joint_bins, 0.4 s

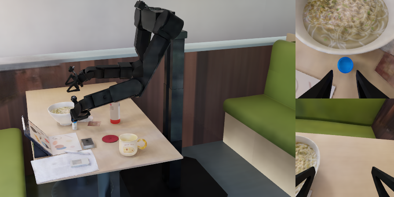R joints -6 8 0 -87 1 1 35, 613 -270 177, 85 -9 -52, -1 -99 16, 99. L joints 33 -6 -31 43 0 -47 -19, 606 13 68, 26 -63 -74, -93 -38 -1, 40. Torso joints 0. Base. Camera 793 1914 879, -29 -89 -34, -95 31 0

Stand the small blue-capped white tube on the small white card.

128 128 128 128 128 128 128 253 130 130 126 121 127 129 131 106 128 128 128 128
